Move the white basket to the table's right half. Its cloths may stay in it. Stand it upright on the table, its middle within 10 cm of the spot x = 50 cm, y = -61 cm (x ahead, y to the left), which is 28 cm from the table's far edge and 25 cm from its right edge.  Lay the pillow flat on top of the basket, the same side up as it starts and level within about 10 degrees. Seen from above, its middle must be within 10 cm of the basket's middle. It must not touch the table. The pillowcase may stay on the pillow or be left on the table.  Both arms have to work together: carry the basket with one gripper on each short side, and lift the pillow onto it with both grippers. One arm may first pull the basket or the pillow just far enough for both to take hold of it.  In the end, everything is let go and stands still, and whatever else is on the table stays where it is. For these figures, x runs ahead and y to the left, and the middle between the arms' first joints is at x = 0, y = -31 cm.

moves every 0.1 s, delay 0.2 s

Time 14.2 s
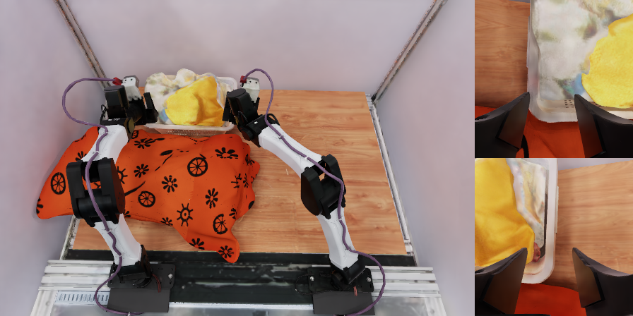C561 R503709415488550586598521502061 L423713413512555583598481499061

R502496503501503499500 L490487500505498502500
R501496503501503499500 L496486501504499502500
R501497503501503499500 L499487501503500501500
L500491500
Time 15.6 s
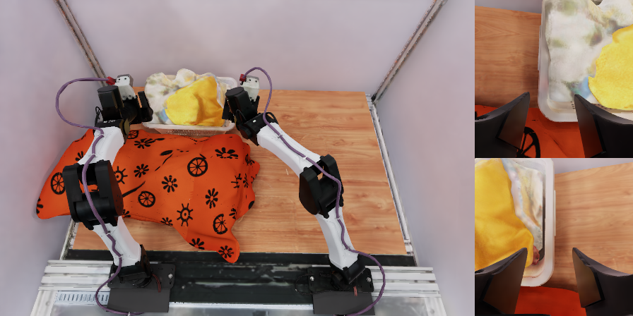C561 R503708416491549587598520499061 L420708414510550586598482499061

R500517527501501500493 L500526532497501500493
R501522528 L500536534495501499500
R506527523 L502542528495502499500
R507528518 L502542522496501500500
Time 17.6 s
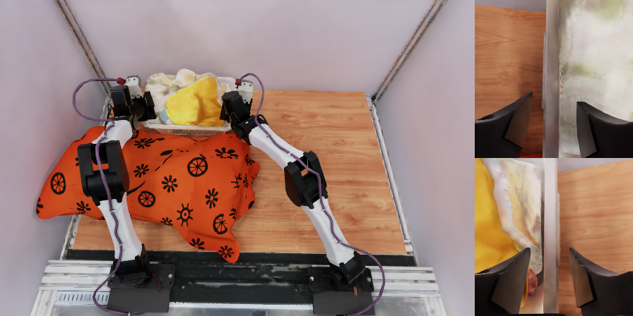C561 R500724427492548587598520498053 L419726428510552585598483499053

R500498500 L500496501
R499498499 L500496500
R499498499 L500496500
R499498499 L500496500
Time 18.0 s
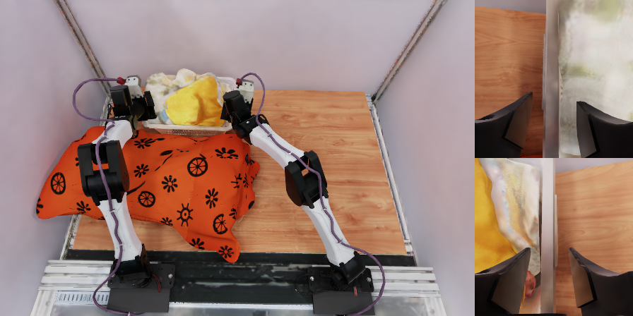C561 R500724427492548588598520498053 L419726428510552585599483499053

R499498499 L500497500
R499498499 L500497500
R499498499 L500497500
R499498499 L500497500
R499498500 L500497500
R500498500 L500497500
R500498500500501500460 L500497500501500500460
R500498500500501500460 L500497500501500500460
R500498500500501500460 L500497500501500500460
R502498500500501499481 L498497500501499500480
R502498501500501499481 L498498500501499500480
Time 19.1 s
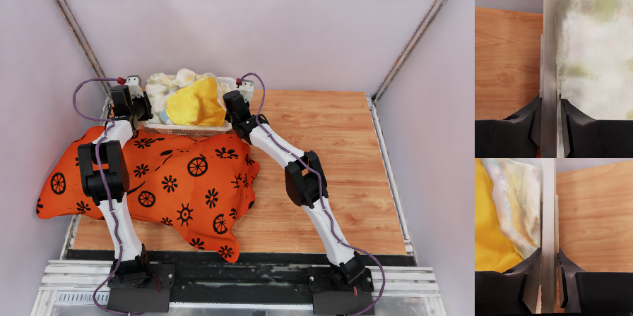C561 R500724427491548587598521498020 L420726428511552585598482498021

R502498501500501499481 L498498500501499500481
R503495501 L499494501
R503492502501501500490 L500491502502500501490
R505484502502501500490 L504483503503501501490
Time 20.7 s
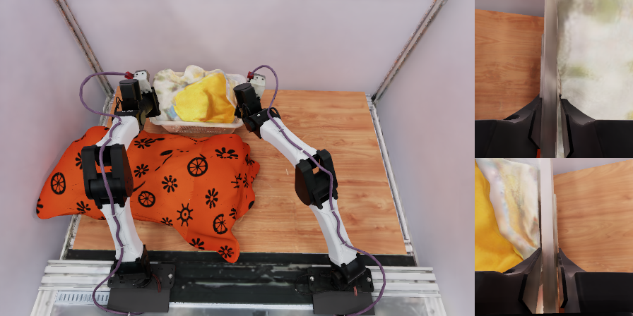C561 R509718426493552585598521494019 L428720426511555583598481500020

R504471502507498498490 L503471506505501502490
R504471503507498498490 L503471506506502502490
R504472503507498498490 L502471506506502502490
R502473504507498499490 L501472507506501502490
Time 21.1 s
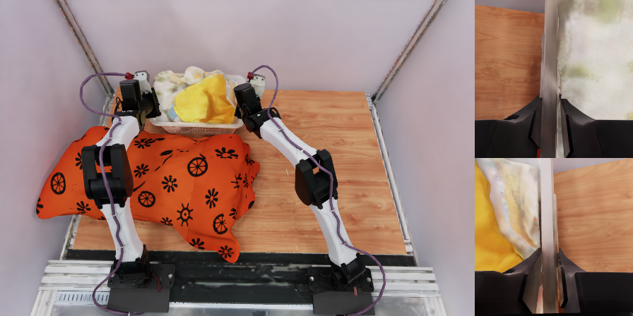C561 R509718425493553585598521495019 L429720426511556582598480501020

R501480504505499499490 L500477506506501502490
R500490502503499499490 L499487505504501503490
L498499502502501502490
R499506500 L498505502
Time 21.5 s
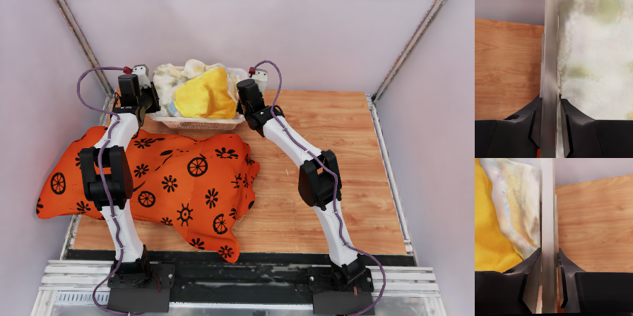C561 R510709426492547588598521498019 L430711427511552585598480499020

R499507500 L498506502
R500507500 L498506502
R500507500 L498506502
R500507500 L498505502
R500507500 L498506501
R500507500 L498506501
R500507500 L498506501
R500507499 L498507500
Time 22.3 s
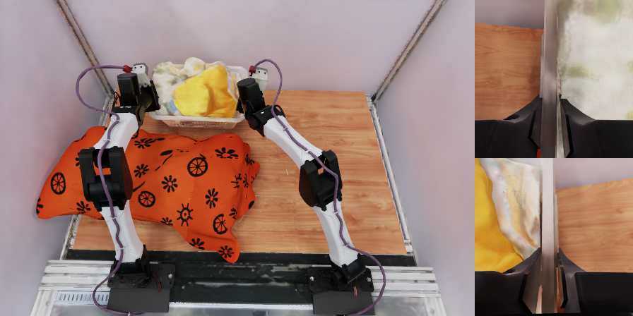C561 R510709427492547588598521498019 L430711428511551585598481498020

R500507499 L498507500
R500507499 L498507500
R501507499 L499507499
R501507499 L499507499
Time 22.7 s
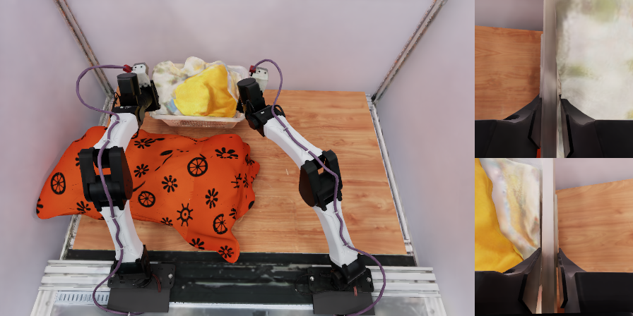C561 R510709427492546588598521498019 L430711428512550586598482497020

R505506499 L504506499
R509506499 L508505499
R520505498 L518504498
R529505497 L528504498
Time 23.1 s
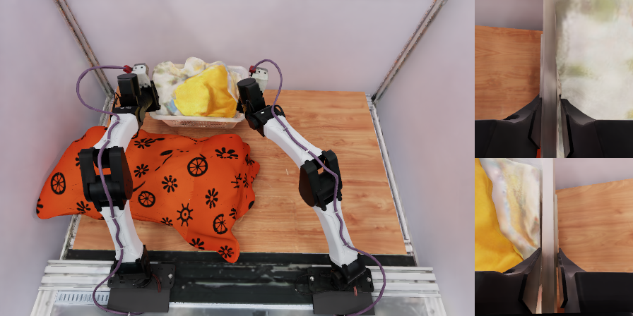C561 R510709427492547588598521498019 L430711428512550586598482497020

R545501495 L544502497
R556490495 L555496497
R566480496 L565491497501498497490
R570476497504498501490 L569489497501496496490
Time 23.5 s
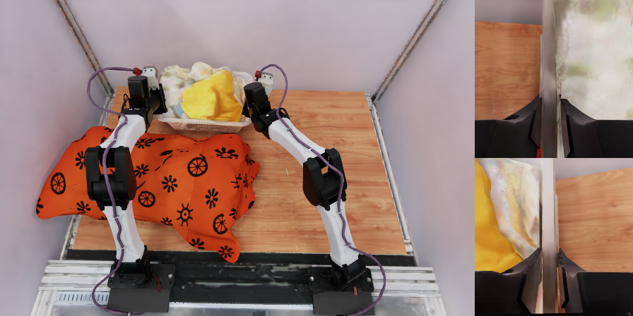C561 R520717426493551586598520496021 L440715427511553584599486496020

R572475498505498501490 L570490496501495496490
R571476498506497502490 L569490496500494496490
R569476499507497502490 L568491498500493496490
R568475499507497502490 L567490498500492496490
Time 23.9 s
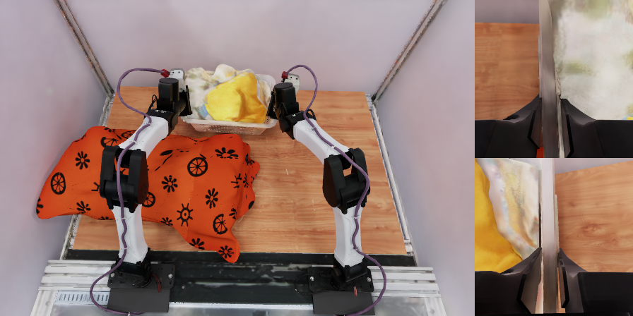C561 R547716425494553584598519495021 L466714425514551585599486492021

R567476498507497502490 L565491496499492496490
R565477496506496502490 L564492494498492497490
R563478492506496503490 L562494491497492497490
R561479490506496503490 L560495488496492497490
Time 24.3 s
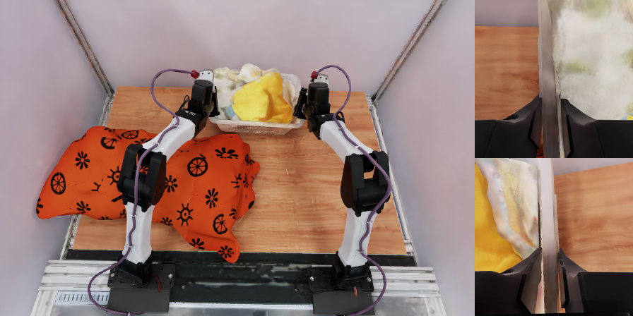C561 R567715425495553585598518494021 L487713425514549586599486492021

R559481484506495503490 L557497482496492497490
R556481482506495503490 L555497479496491497490
R552481477506495503490 L552498474496491497490
R550480474507495503490 L549497472496491497490
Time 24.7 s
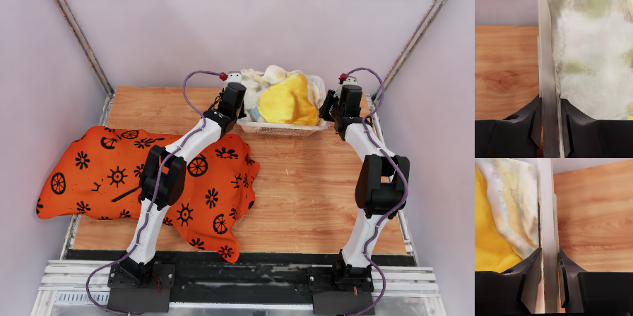C561 R590715421495553585598519494021 L509713422514549586599486492021

R544481469507495503490 L543499466496491497490
R538482466507495503490 L537499463496491498490
R529484463507494503490 L528502459496491498490
R524485462508494503490 L523503458497491498490
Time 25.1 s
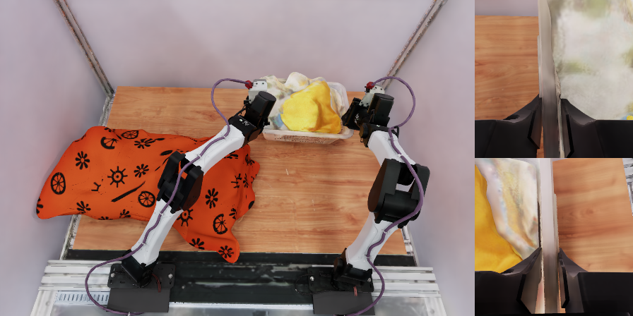C561 R608716412496554584598519493021 L528714413514549586599486491021

R516487461509494503490 L515506456497490497490
R510489461509494502490 L508509455497490497490
R500490466509494503490 L499509458498489498490
R493486473511493504490 L490502463499489499490
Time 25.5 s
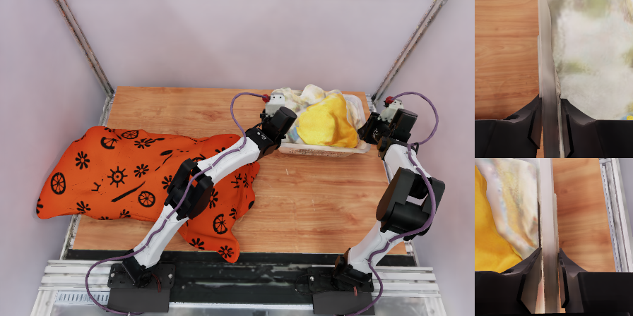C561 R621722395498557582598518490021 L541720398517551584598485490021

R489482483513493503490 L485497472501488499490
R488485488513493504490 L483499477500489499490
R487489495512493504490 L483503484500489499490
R486493499511493504490 L484505489499490500490
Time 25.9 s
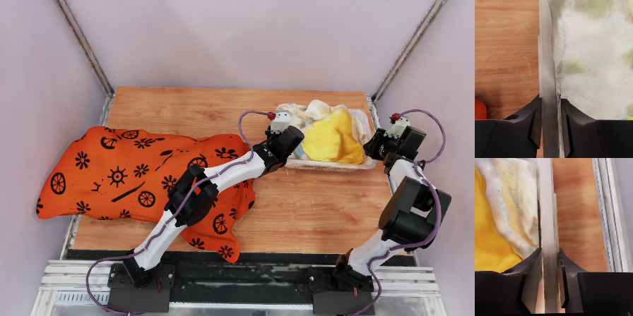C561 R623724387497556583598518491021 L542723390516550585598485491021

R485495501509494504490 L484506492498491500490
R485497501508495505490 L483506493497492501490
R486499501506496505490 L483506493497492501490
R488500500505497506490 L484506492497492502490
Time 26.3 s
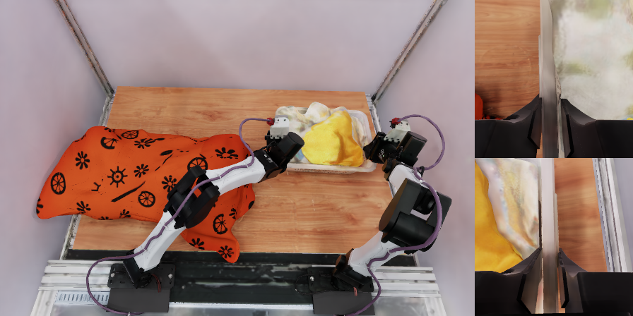C561 R623724387496551586598517495021 L542725389515548586598483492021

R488500499504497506490 L484505492496492502490
R488500499504497506490 L484505492496492502490
R487500499504497506490 L484505492496492502490
R487500499503497506490 L484505492496492502490
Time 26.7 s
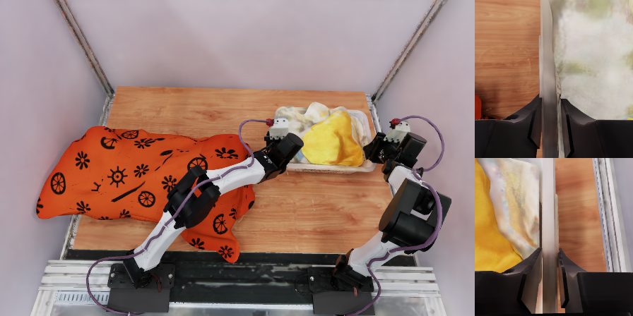C561 R623724387496550586599516495021 L542725389515548587598483492021

R488500499503497506490 L484505492496492502490
R488500499502498506490 L484505492496493502490
R489501499501498506490 L484505492496493502490
R490501499500498506490 L485505493495494502490
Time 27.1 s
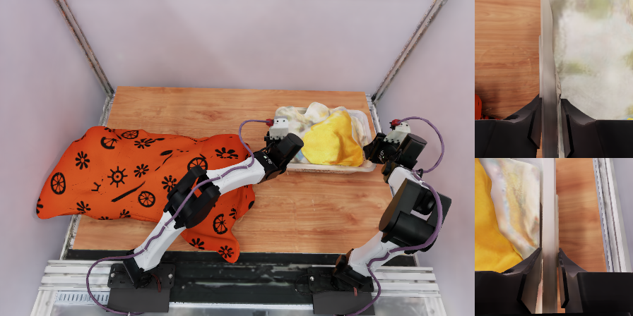C561 R622724387494548588599517497021 L541725389514547587598482494021

R492501499499499505490 L487505494495495503490
R494501499499500504490 L489505495496497503490
R496501499499500503490 L491505497497498503490
R498501499 L493505497497499504490
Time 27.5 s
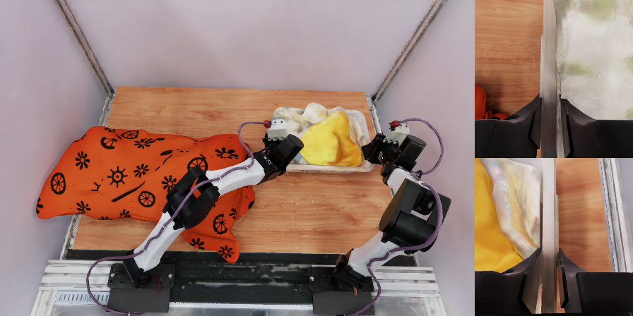C561 R620724387492547588598520498020 L540726388511549587598481498020

L495505498498500504490
L497504498498501503490
L498504498498501503490
L498503499499501503490
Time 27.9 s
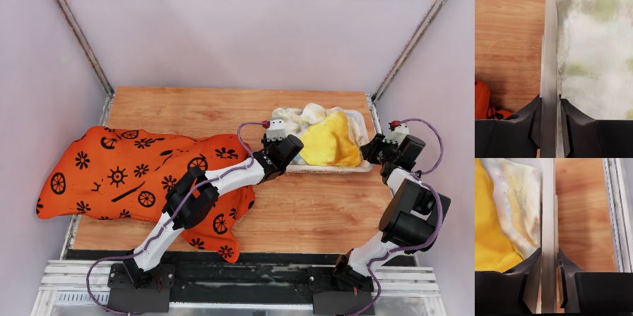C561 R620724387491547588598522499019 L539726387509549587598481500020

L499503498499501503490
L499503498499501502490
L499503499
L499503499
L499503499
L499503499
L499503499
L499503499
L499503499
R501500499499500500517 L499503499499501502516
R501500499499500500517 L500503499499501502516
R501500499499500500516 L500503499499501502515
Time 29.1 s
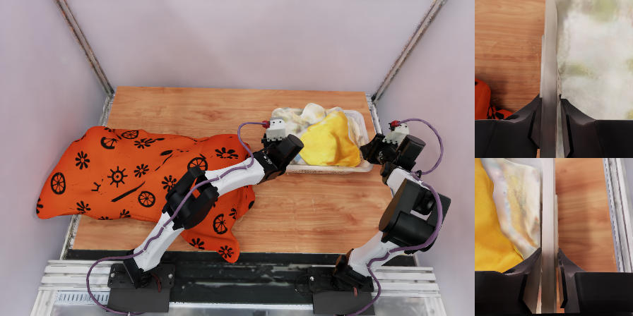C561 R619724387491547588598522499019 L539726387509550586598482500021

R503497502 L506500500500500496500
R504495504503501499500 L508499501500500493500
R504494504503501499500 L508499501501499493500
R504494504503501499500 L508499502501499493500
